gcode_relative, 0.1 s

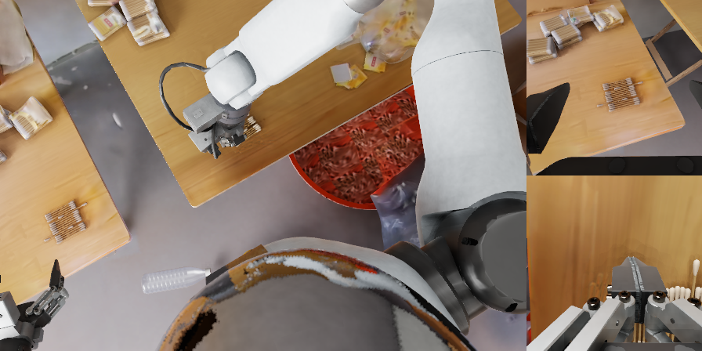R 382 -78 10, -2 18 -98, 99 11 0, 2. L 302 329 202, 80 -22 -55, -27 -96 0, 98. Camera 93 -12 1006, 18 -10 -98, -50 -87 0

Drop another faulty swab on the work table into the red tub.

T1 G91 G1 X-0.2 Y1.5 Z0.3 A0.2 B0.1 C0.0 S0.0
